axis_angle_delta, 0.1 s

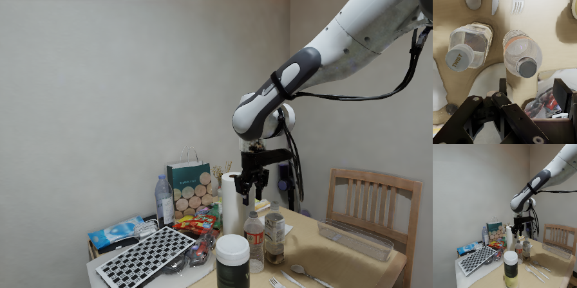R 648 -11 245, 2 1 -100, 0 100 1, 57. Camera 175 471 539, 80 -58 -15, -59 -80 -4

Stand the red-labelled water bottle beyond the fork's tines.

position: -1.6 -1.0 5.7; rotation: -0.22 0.98 -0.02 1.1; gripper: 5.7
